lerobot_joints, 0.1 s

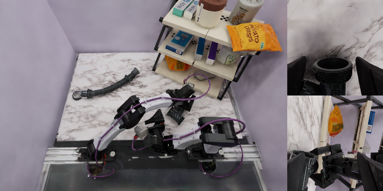R joints 87 95 30 30 74 -59, 185 -45 116, 97 17 -18, 17 8 98, 86. L joints -61 140 115 -26 -6 -30, 290 -219 30, 39 -49 -78, -54 -81 23, 77. Camera -156 39 940, 50 0 -87, -1 -100 0
{"right_j1.pos": 86.6, "right_j2.pos": 95.4, "right_j3.pos": 30.4, "right_j4.pos": 30.0, "right_j5.pos": 74.0, "right_j6.pos": -58.8, "right_grip.pos": 100, "left_j1.pos": -61.2, "left_j2.pos": 139.8, "left_j3.pos": 115.0, "left_j4.pos": -26.4, "left_j5.pos": -6.5, "left_j6.pos": -30.2, "left_grip.pos": 89}

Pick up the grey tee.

{"right_j1.pos": 86.6, "right_j2.pos": 95.4, "right_j3.pos": 30.4, "right_j4.pos": 30.0, "right_j5.pos": 74.0, "right_j6.pos": -58.8, "right_grip.pos": 100, "left_j1.pos": -61.5, "left_j2.pos": 139.6, "left_j3.pos": 113.5, "left_j4.pos": -24.7, "left_j5.pos": -5.9, "left_j6.pos": -29.7, "left_grip.pos": 89}
